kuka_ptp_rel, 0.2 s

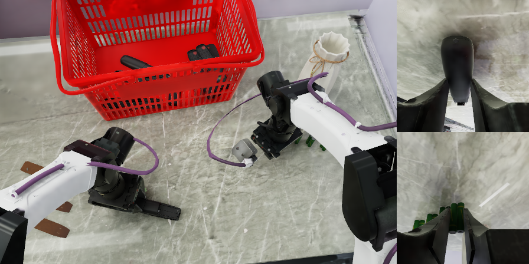R joints 18 120 89 -56 0 -109, 405 -208 38, 4 2 -100, 80 60 5, 19. L joints -23 101 57 -46 4 -99, 250 143 22, -1 -7 -100, 97 -26 1, 32. Camera 14 0 870, 44 0 -90, -1 -100 0

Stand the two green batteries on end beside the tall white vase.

R: PTP_REL {A1 -0.09, A2 0.16, A3 0.25, A4 -0.10, A5 -0.06, A6 0.10}
R: GRIP(12.9)
L: GRIP(0.0)
